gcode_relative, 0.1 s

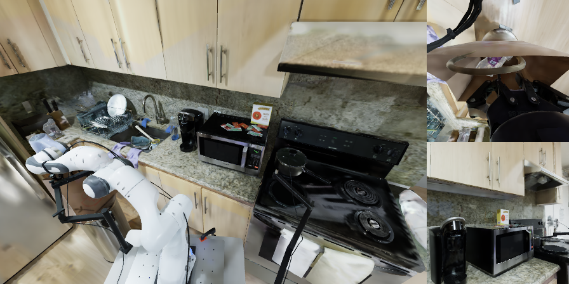R 313 765 122, 13 11 -99, -95 29 -10, 46. Camera -406 -220 956, 82 7 -57, 8 -100 0

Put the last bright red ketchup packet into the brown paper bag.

G91 G1 X2.0 Y-1.5 Z19.4 A0.9 B-0.4 C0.0 S45.3
